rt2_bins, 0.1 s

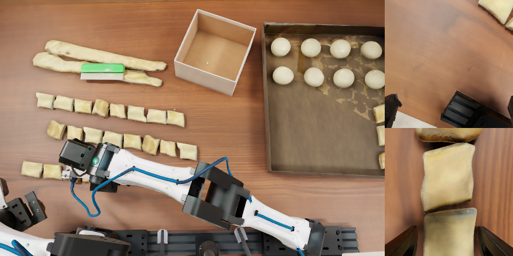R 180 268 20, 2 25 -97, 100 -8 0, 53. L 67 433 128, 17 8 -98, 50 -87 1, 94. Camera 38 27 919, 29 0 -96, -2 -100 -1

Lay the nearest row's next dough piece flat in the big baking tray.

0 128 128 128 128 128 128 125 128 128 128 128 128 128 0
